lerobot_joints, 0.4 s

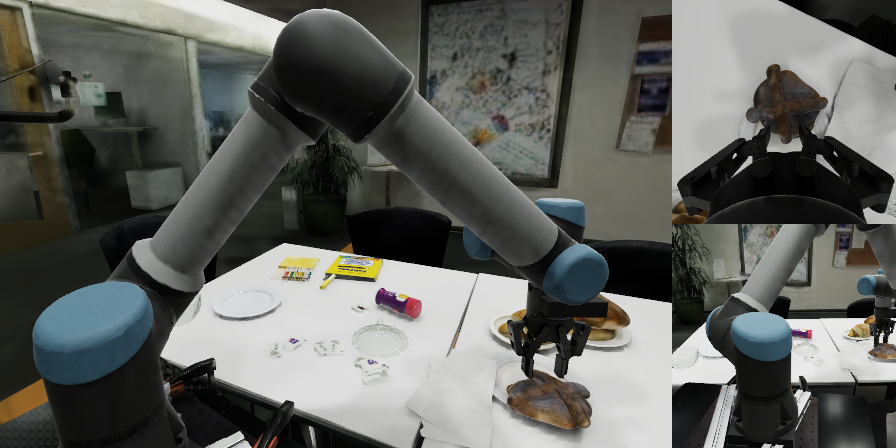R joints -227 -49 90 -129 -96 100, 532 -417 61, -9 -5 -99, -54 84 1, 47. Camera -164 -453 512, 79 55 -28, 57 -82 -2
{"j1.pos": -227.4, "j2.pos": -49.3, "j3.pos": 89.8, "j4.pos": -128.6, "j5.pos": -95.7, "j6.pos": 99.8, "grip.pos": 55}

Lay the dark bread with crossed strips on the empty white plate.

{"j1.pos": -227.3, "j2.pos": -49.0, "j3.pos": 89.7, "j4.pos": -128.5, "j5.pos": -95.7, "j6.pos": 99.9, "grip.pos": 8}
